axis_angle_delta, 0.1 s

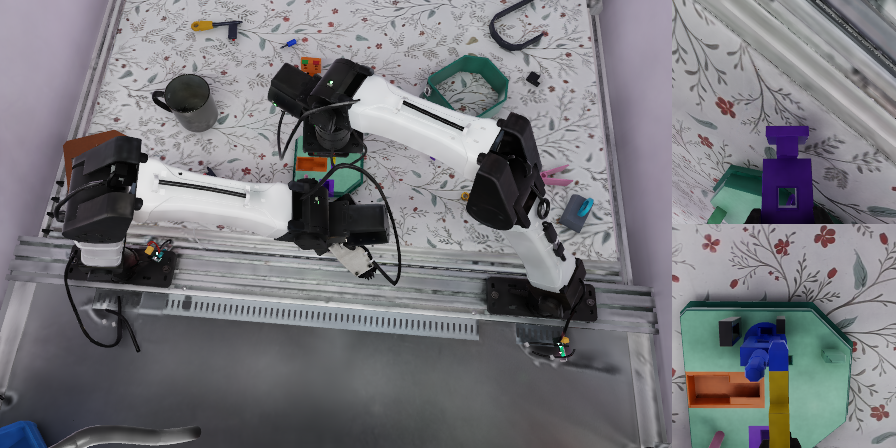R 241 11 101, 23 1 -97, 6 -100 0, 8. L 107 -17 67, 39 -18 -90, -50 78 -37, 24. Camera -154 -21 854, 31 2 -95, 8 -100 1

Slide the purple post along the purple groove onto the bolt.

right position: -3.4 0.9 -0.6; rotation: 0.01 -0.78 -0.63 2.0; gripper: 0.0
left position: 0.4 2.2 0.2; rotation: 0.72 -0.54 -0.44 14.1; gripper: 0.0
